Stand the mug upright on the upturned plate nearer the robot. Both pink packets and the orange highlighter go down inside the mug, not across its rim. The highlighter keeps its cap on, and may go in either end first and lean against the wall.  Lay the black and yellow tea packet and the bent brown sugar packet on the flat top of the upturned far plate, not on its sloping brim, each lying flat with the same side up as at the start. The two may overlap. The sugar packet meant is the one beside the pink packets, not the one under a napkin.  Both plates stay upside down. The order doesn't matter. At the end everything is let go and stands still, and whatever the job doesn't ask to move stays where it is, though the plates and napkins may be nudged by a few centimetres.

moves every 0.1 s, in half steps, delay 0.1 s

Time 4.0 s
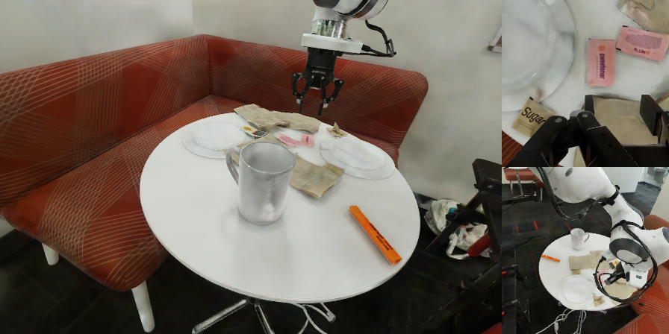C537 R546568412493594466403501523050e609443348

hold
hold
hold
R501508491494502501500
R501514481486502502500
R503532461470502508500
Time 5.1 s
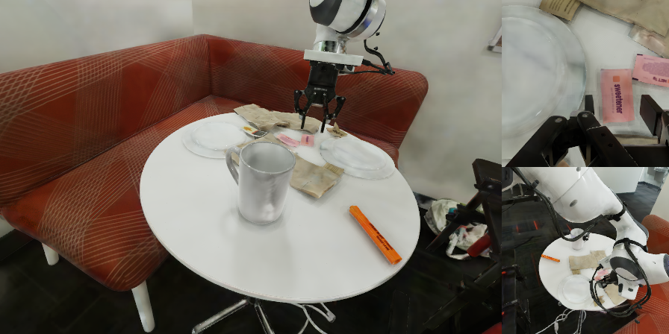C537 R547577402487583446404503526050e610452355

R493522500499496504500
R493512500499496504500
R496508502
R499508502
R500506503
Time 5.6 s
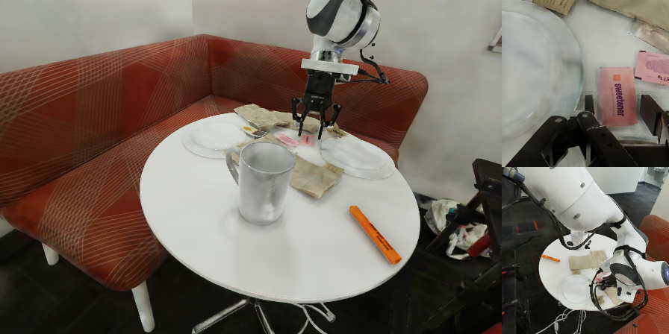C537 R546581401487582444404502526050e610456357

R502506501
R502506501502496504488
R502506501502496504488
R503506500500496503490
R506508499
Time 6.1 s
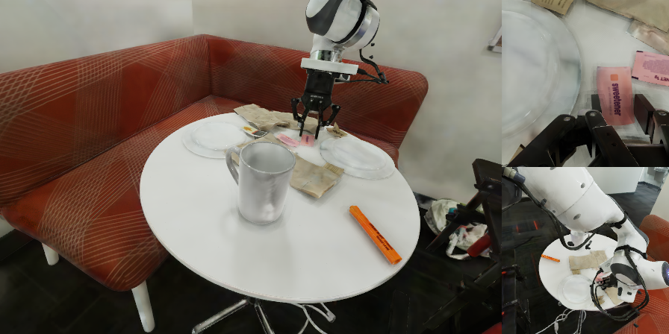C537 R546580402486581444403501526038e610456357

R506508499
R506508499
R506508499
R506508499
R506508499
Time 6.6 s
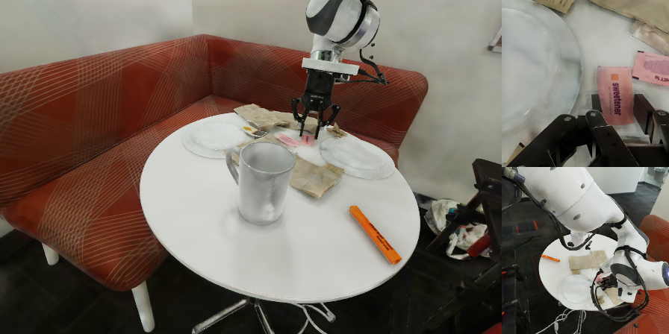C537 R546580402486581443403500525038e610456357

R506508499
R506510499
R506512499
R506512499
R506512499
R506512499501500498462
R506512499501500498462
R506512499501500498464
R507512497502500497469
R507512497502500497469
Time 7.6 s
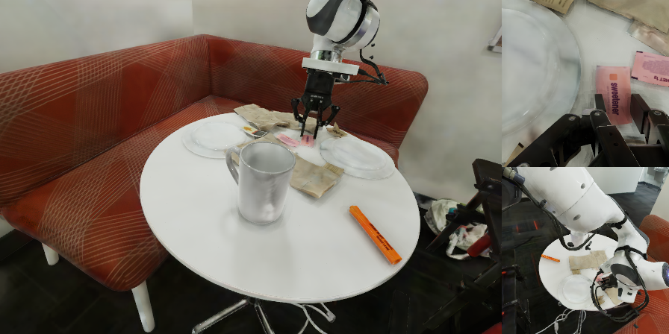C537 R546580402485581443403500525032e610455357

R507512497502500497469
R507512497
R507512497
R507512497
R507512497
R507512497
R507512497
R507512497
R507512497
R507512497
R507512497
R507512497
R507512497
R507512497
R507512497
R507512497
R507512497
R507512497
R507500497
R507488497
R505452493504498498490
R503418490504496498490
R486380461514488498490
R471348430524480497490
R457344391535470495490
R452352368542466496490
R454366354548464495490
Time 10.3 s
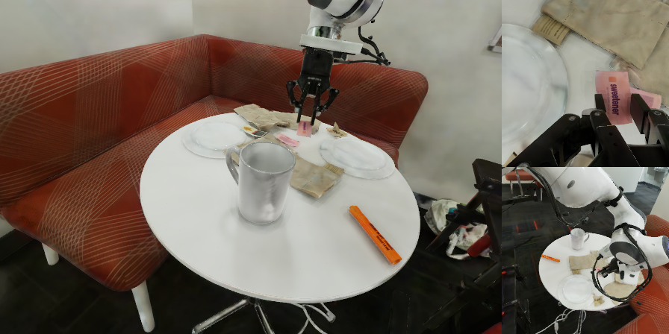C537 R538565395489586449401496515032e609444349

R461376355548466495490
R466382358550466496490
R469384365550468499490
R465392367549468500490
R459400365548468505490
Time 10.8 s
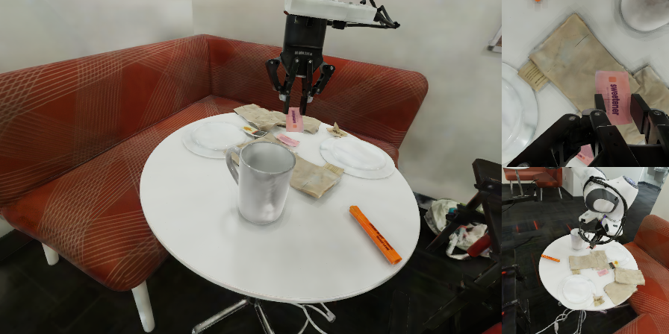C537 R524548368501596474401497488032e609425326

R452420363547470506490
R448438360545470510490
R449458371539474511490
R453470383534476512490
R467476418526484511490
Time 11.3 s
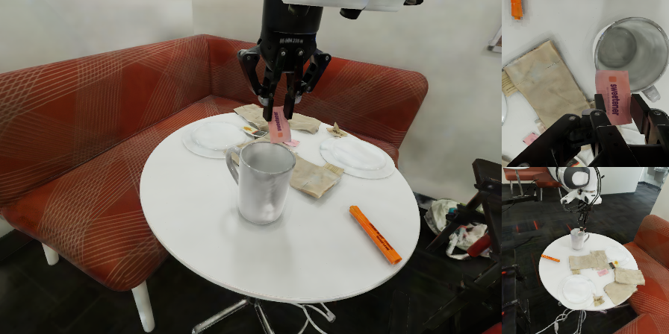C537 R512540341501600499406501466032e612418310

R478474448520490509490
R492472477513496509490
R499470494510500507490
R502468501505502506490
R503468502505502506490
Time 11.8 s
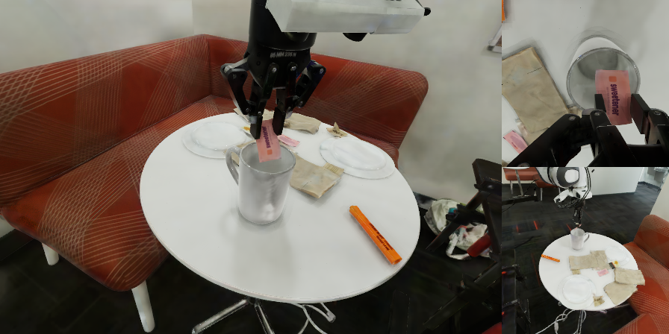C537 R508541332499600507409501459032e611418306

R502468501505502506490
R502468501505502506490
R506470499505502503490
R507478497
R507486497
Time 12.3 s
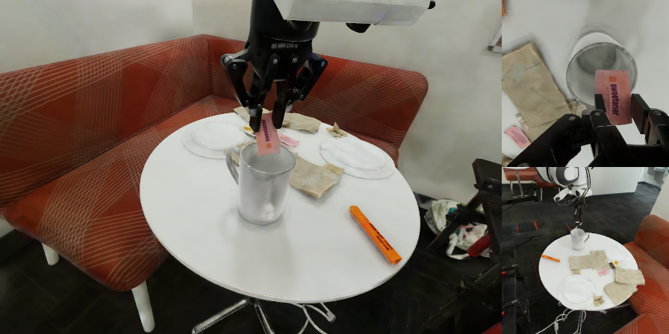C537 R507538333496600509408500460032e613417305

R505496496
hold
R500506500
R496504502
R496504502
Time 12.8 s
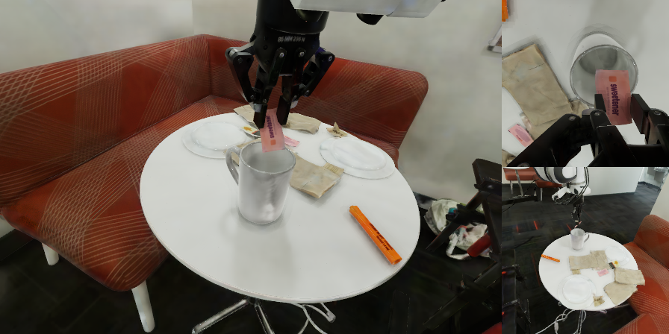C537 R509536332496599509408500460032e614416305

R496502502
R494502501
R494502501
R494502501
R494502501
R502512504
R510520507
R510554507
R509582504
R506606502
R503616502
R500596503
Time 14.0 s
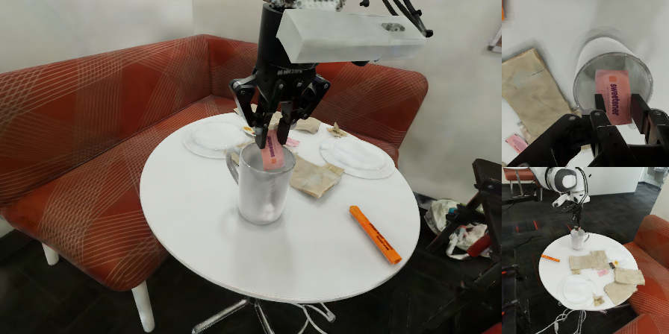C537 R510547333497600509408501460032e610418305

R499570502
R498538503
R496514502
R496500502500502503514
R496496502500502503508
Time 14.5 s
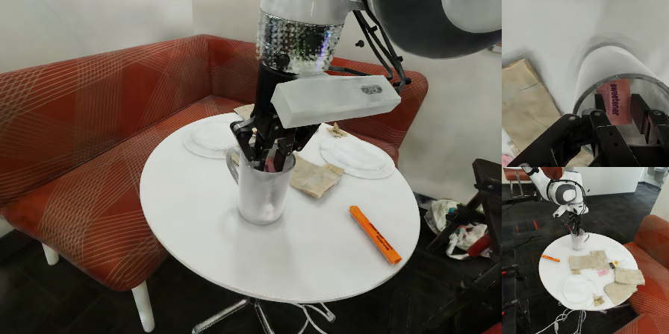C537 R511559333497600509409501459032e604423306

R496496502500502503508
hold
hold
hold
hold
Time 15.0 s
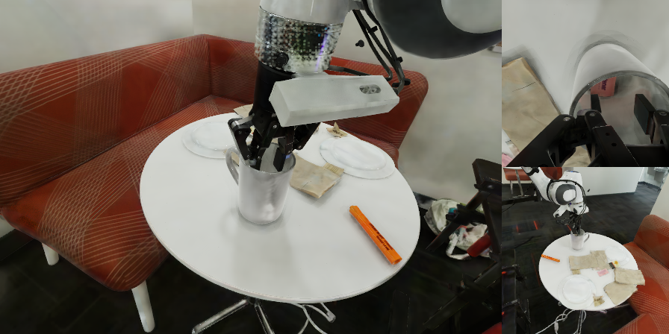C537 R510559333496599510408500460039e605423306

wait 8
R503486500
R503472500
R503432502
R507398505498498499500
R506396551494484501531
R504408594490470503531
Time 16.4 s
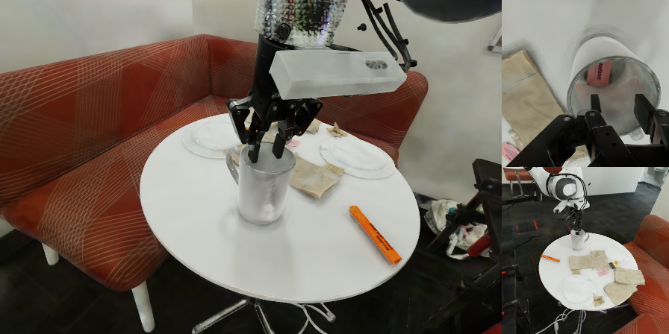C537 R509550334494599510408499460041e608420307

R500458638487458505528
R495502659481452506519
R485536663480448508510
R473554660479446509500
R460566656477448511500
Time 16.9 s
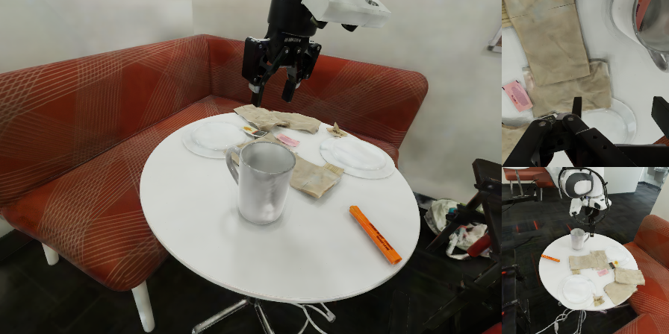C537 R511542362488599504421493439070e613419317

R453572653477448511500
R448580652476452510500
R446586653475454511500
R444588637477460511500
R444590627479464512500
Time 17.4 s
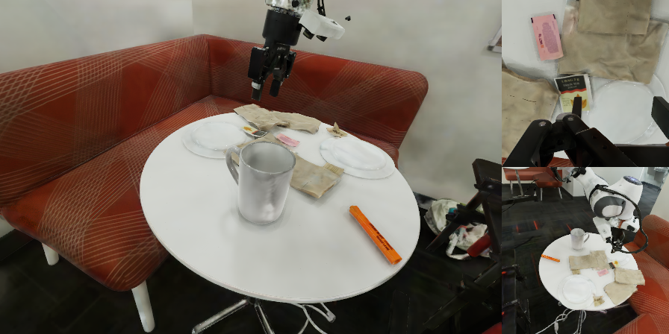C537 R510552393487599491441485420070e607434336

R448574591482472512500
R449560562483480510500
R455538529486486510500
R461522509489490509500
R470512498490492507500
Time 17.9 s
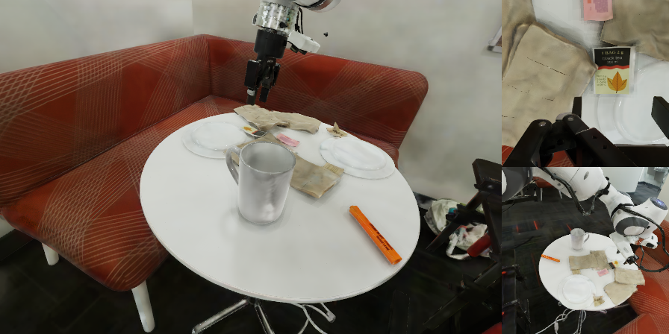C537 R507563410486598485452480415070e603453349

R476508493490494507500
R481508492491494506500
R485510490491494506500
R489512492492496504500
R492510497495498504500
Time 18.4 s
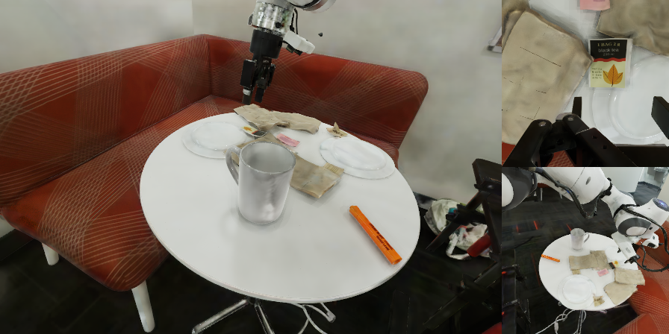C537 R504563409485597482454477414070e602457350

R496506499
hold
hold
R501496498
R504496498
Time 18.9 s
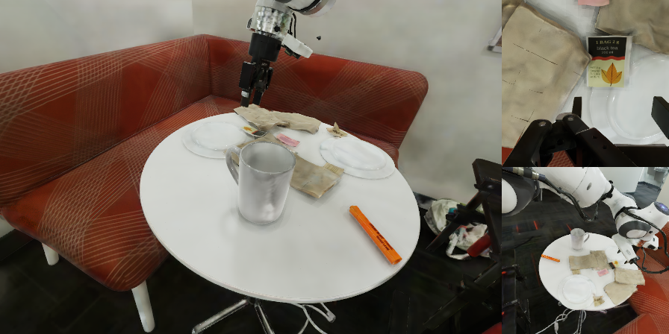C537 R503564409484597480455475414070e601459350

R504498498
R504498498
R504498498
R504498498
R504498498
R503512492
R502526487
R499554477500504500500
R494580471
R489586477
R490584486
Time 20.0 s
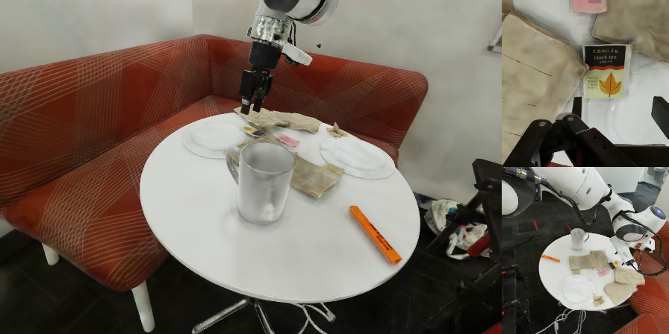C537 R504570406484596479455474415070e601460351

R489562495
R489542502
R488524506
R485514507
R485510507
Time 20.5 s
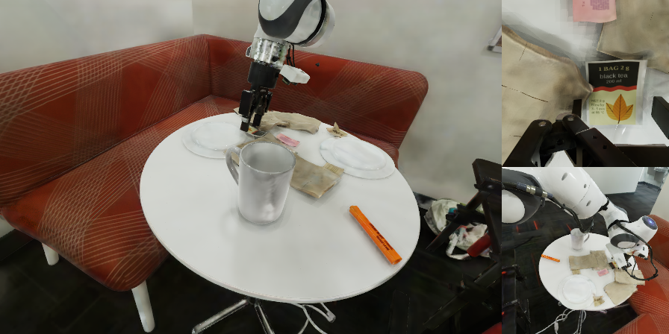C537 R504579404485596478454474415070e600465351

R485510507
R485510507503502502490
R485510507503502502490
R485510507503502502493
R487510505
R489508505
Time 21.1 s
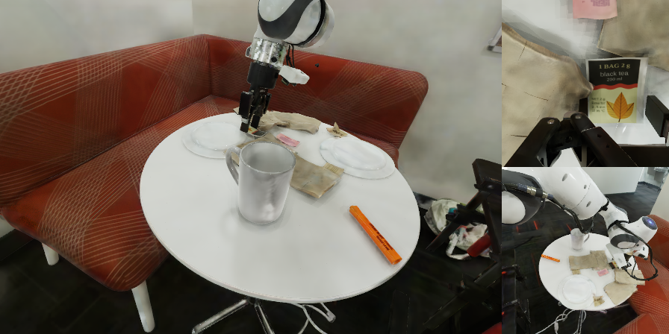C537 R503580404484596479454474415060e599465351

R495506504
R498506503
R500506503
R500506503
R502506501
